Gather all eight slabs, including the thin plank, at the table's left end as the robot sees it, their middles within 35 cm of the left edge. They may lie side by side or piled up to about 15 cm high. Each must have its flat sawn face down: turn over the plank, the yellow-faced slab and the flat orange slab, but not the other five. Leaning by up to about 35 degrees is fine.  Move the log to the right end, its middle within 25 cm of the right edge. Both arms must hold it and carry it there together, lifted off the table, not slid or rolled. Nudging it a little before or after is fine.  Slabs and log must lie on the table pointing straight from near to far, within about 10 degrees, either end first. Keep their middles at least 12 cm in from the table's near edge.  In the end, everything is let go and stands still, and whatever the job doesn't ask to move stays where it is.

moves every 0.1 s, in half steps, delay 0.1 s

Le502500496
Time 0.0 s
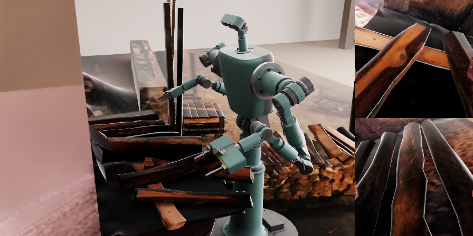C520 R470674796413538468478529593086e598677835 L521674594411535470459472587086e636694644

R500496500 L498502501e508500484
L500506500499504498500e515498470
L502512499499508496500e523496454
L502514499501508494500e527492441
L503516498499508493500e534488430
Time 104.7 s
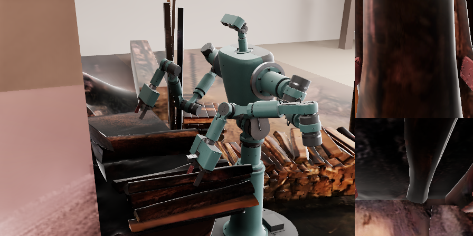C520 R450671733454587483534499406087e508671776 L513682585460591488470500596074e603606555

L500520500
L498508501e496494501
hold
L497496500
hold
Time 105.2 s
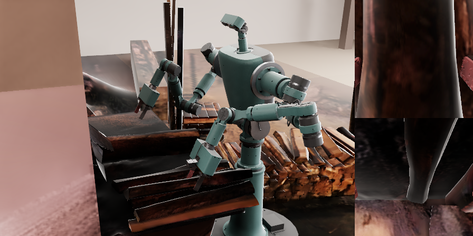C520 R450671733454587483534499406087e508671776 L513686585460591488470499595074e602607555

hold
hold
hold
L499500498500500500514
L500500500500500500513
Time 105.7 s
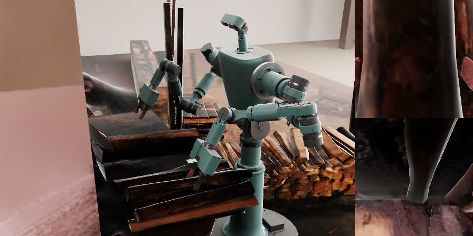C520 R450671733454587483534499406087e508671776 L512686585460591488470499595076e602607555

L500500500500500500509
hold
hold
hold
L500462500
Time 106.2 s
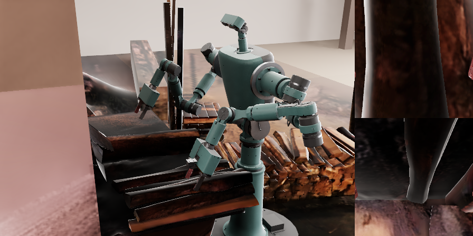C520 R450671733454587483534499406087e508671776 L512685585459591488470499596088e602606555

L500422500
L496412514500502503460
L492414529501506504460
L487440564502514509460
L482468593503520513460
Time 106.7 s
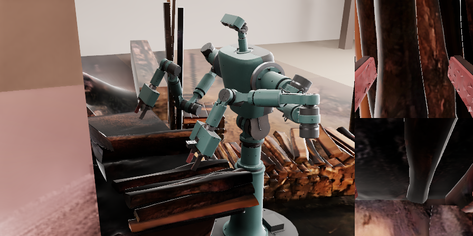C520 R450671733454587483534499406087e508671776 L511667590457590490474498597048e602599556

L482480606504522515460
L480482607504522515475
L478486604503524513494
L477490607504526515500
L467506600505530519500
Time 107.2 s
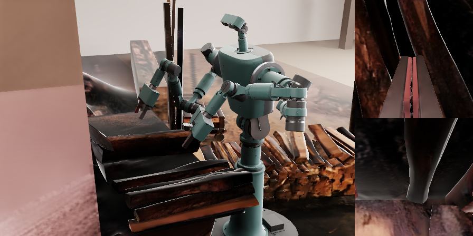C520 R450671733454587483534499406087e508671776 L505661618444583503495493600000e592596559

L456518599505536522500e455524510
L447534585506538523500e462542507
L439548578507540525500
L441556574507542525500
L443556576507542525500
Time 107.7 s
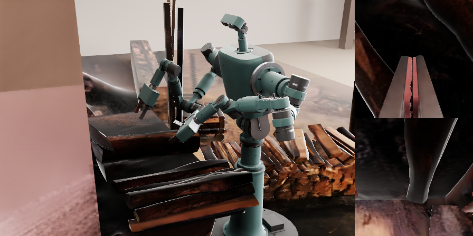C520 R450671733454587483534499406087e508671776 L491668642432567529531491594000e581606562

L442554571506540523500
L443556576507542525500
L439554574507542525500
L443556576507542525500
L472530545506524513500
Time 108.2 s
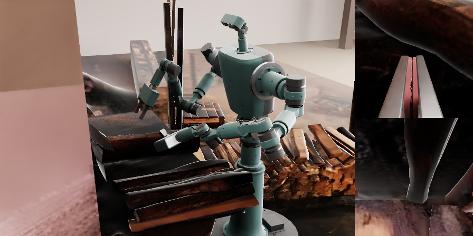C520 R450671733454587483534499406087e508671776 L474681661435548559567498574000e572626567

L497512512
hold
hold
hold
R493502508501502504500e501506507
R478508533501508514500e505522529
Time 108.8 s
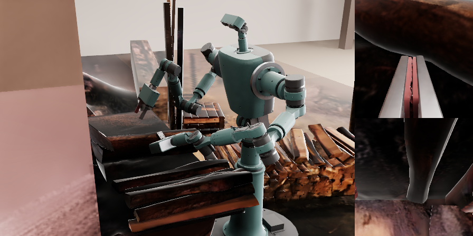C520 R450671733453587483534499406087e508672778 L472684665438545565572499569000e569631571

R461516564504516528500e511544560
R458518589505518539500e521558591
R468512604508512549500e536568620
R492502606513504556500e551566643
R525492593515494557500e568556660
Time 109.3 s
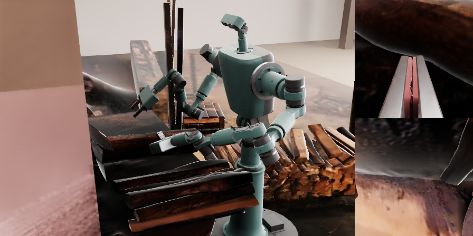C520 R442673753425565493521513403087e515684799 L472684665438545565572499569000e569631571

R560484570515480554500e582538672
R597476543514466547500e591514677
R627472525511458537500e593490673
R643468507505452526500e589466662
R642466500501454514500e576450641
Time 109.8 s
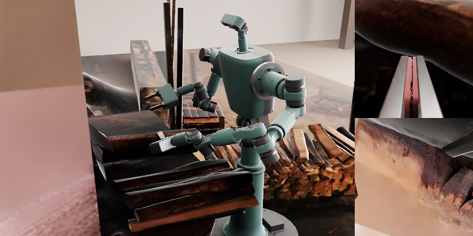C520 R464666766408528473535533413087e535689842 L472684665438545565572499569000e569631571

R633464497498458507500e563440621
R610466497496464501500e548440597
R580474501499474498500e532450569
R542484502499486498500e515468539
R516496500499494498500e505486516
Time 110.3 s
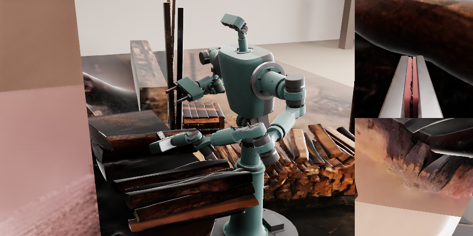C520 R493657765420523445560534427087e549677869 L472684665438545565572499569000e569631571

hold
hold
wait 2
R498498501e498500501
R497494505501500504500e489492509
R493490511503500510500e476482521
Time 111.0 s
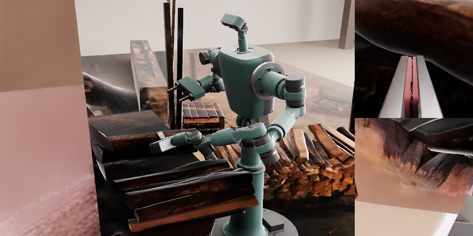C520 R494656766421522443561533428087e549674872 L472684665438545565572499569000e569631571

R485484517507500515500e464470531
R483478521506498518500e456458537
R480472526507498522500e449442548
R479466529509498528500e444430549
R479458532509498531500e446416551
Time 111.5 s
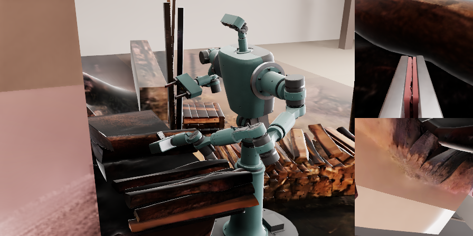C520 R489650771418512444555547430087e539663881 L472684665438545565572499569000e569631571

R479454532510496533500e450402550
R482450532513496533500e456390547
R488446533513496533500e467382542
R490442533512494534500e478366537
R494442531514494534500e494358531
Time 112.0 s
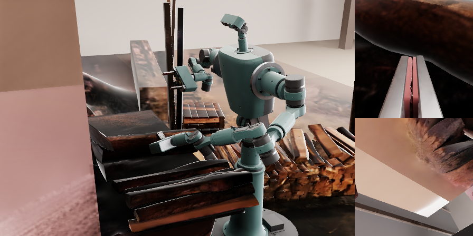C520 R485637779420493441540567437087e528635893 L472684665438545565572499569000e569631571

R498442530517494535500e510358520
R504444530518494532500e527354512
R507448528518494529500e542362502
R511450527519496528500e557370491
R513456526521496527500e566382484
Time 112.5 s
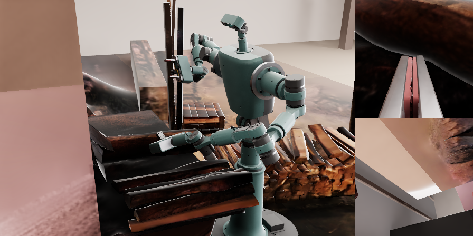C520 R486622787428480434522584450087e533599896 L472684665438545565572499569000e569631571

R514460524519496524500e575396476
R514466524519500521500e579412471
R513472520518502519500e576430468
R514478517515502516500e574442467
R514482517514502512500e571450464
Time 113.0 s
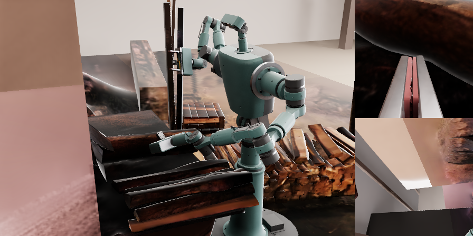C520 R490613793433477429505594465087e552575890 L472684665438545565572499569000e569631571

R511484517513502510500e566456464
R507488512511502507500e552470469
R506492508507502505500e537482479
R504494505e521492488
Re509496495
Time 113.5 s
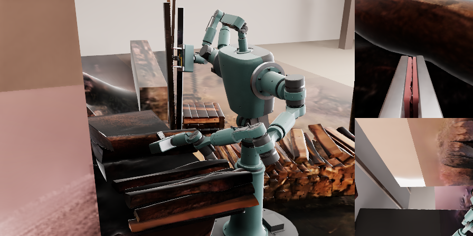C520 R492610796434479428499596474087e566566883 L472684665438545565572499569000e569631571

hold
hold
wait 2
R498498501505502503500e505494493
R494492505514504512500e517480479
R489482506527508522500e530464461
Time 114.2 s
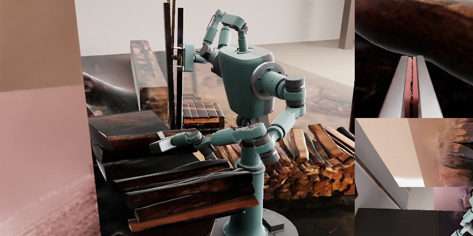C520 R492609796434480428496597477087e568564880 L472684665438545565572499569000e569631571

R485472504540512532500e545448437
R483464498552514540500e553440415
R483458491562512546500e558438393
R487456477568510548500e562442375
R489458463572508550500e561452361
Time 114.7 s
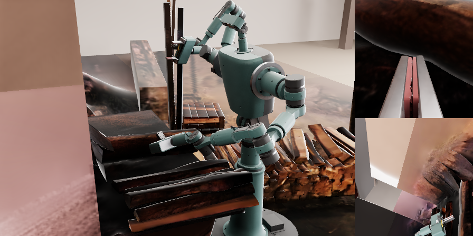C520 R488600795432489428461589523087e580551860 L472684665438545565572499569000e569631571

R492466451572504550500e551466358
R496476437574500549500e546480354
R499490427570498544500e540494354
R502504425564494539500e532506366
R503516429559492533500e524514382
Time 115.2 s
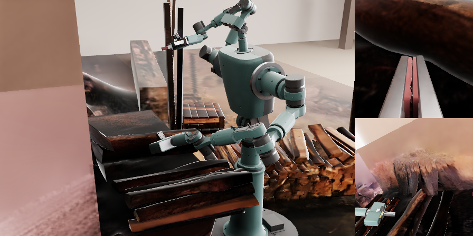C520 R487593779432506427432532566087e593545823 L472684665438545565572499569000e569631571

R503522439547492524500e520520406
R503522452535494518500e513518429
R502516473520496510500e508512458
R501506492507498502500e502504486
hold
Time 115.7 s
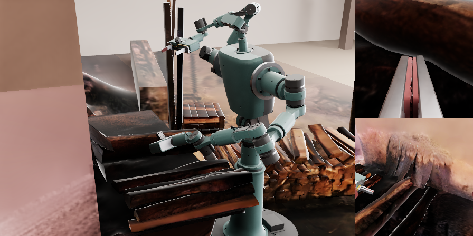C520 R488598767434519427426497567087e597548803 L472684665438545565572499569000e569631571

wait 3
R496502501503500500500e496500495
R487504500507500499500e487492490
R477506500513498497500e473484485
R466510499519496495500e454476477
R456514496523494494500e441472470
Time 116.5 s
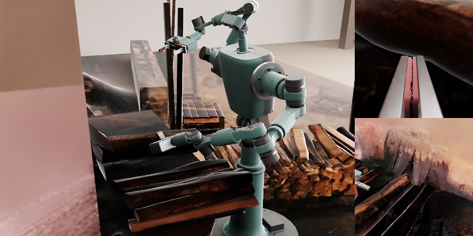C520 R484598767435525428425493566087e592545800 L472684665438545565572499569000e569631571

R449520490528490493500e427470466
R441528483532488492500e412472460
R436538474534484491500e404478453
R433548464535480490500e391484449
R433560454535476490500e387494447
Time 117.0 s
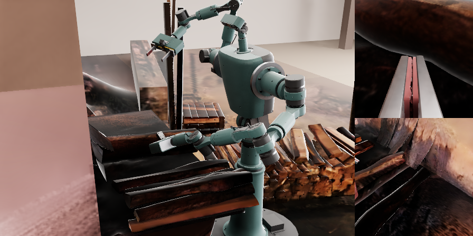C520 R468605763445549432417481553087e570539790 L472684665438545565572499569000e569631571

R436574441534472488500e383506445
R443588431533470487500e381518443
R451598424530468486500e385532445
R462608420526466485500e387542447
R476618415522466483500e394554449
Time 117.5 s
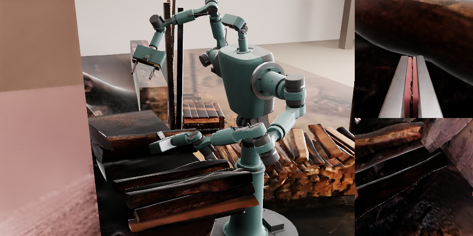C520 R453627745469573439405478522087e540543775 L472684665438545565572499569000e569631571

R488618413517466486500e404562453
R502616415514468486500e415566457
R515616419510470484500e423570461
R523606426506472485500e434568468
R528596435504476486500e446566474
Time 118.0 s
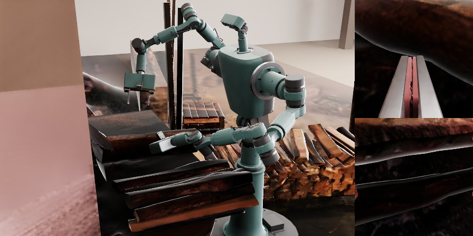C520 R452658722498583445401491490087e516559764 L472684665438545565572499569000e569631571

R529584444503480488500e457560478
R528566455500484490500e468550482
R522546470499488493500e480536488
R515526483500494497500e488520494
R507510492e496506498
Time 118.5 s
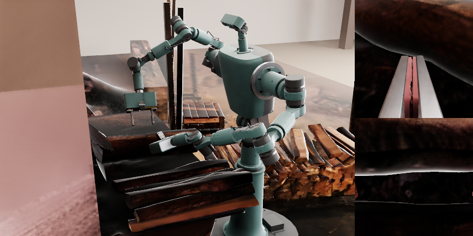C520 R459675710514583447403500475087e507572759 L472684665438545565572499569000e569631571

hold
hold
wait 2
R500518497 L497512512
R502536496500498500500 L495526522
R503542495 L497532528
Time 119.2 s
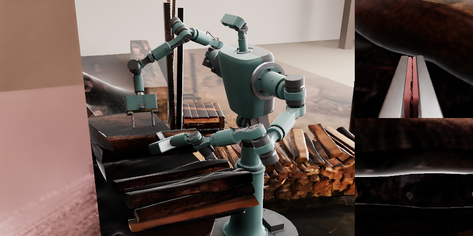C520 R459678710514584447403500474087e506574758 L471686666438545564572499570000e568633572

R503544495 L498534530
R503544495 L496532531
R505542493 L495530529500498500500
R505548491 L497518525
R504556486 L497506522
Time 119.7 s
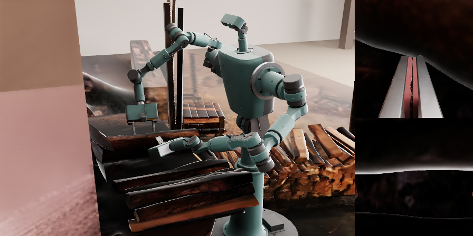C520 R460690708514584447404500474087e503580757 L470694674437545564571499570000e566643577

R504534486 L497500512
R506508485 L498500507
R504500486
R503500490
R503500490
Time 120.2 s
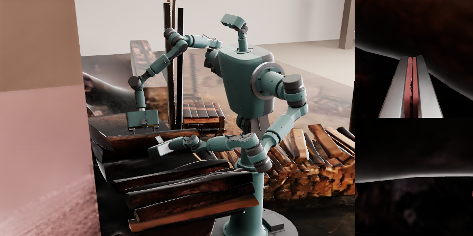C520 R461696705514584448403501474087e502585756 L469694676437545564571499570000e565644579

R503500488
R503498488
R504498489
R504498492
R502498493
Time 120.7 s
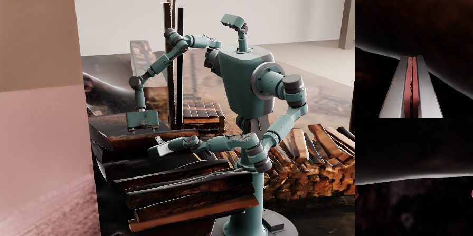C520 R460697704513585448403500475086e502586755 L469694676437545563571500571000e565644579

R503498495
R503498495
R503498495
R503498495
R503498495
R503498495
R504498492
R505498491
R505498491
R504498489
R504498492
R505498493
